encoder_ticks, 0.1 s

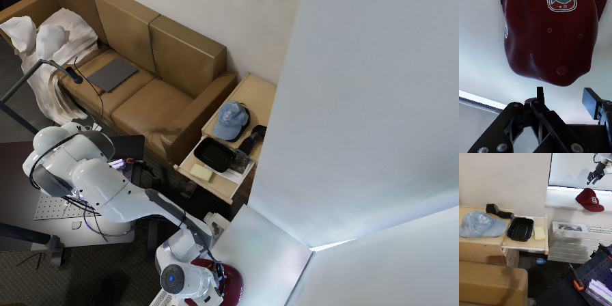R joints -34 38 -9 -90 27 144 -49, 598 -502 212, 35 -8 -93, 22 98 -1, 51. Camera 622 -485 1258, 4 45 -89, 100 -7 0
1658,2485,1946,1028,2351,3684,1487,51

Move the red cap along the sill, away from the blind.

1659,2484,1946,1027,2350,3682,1489,50
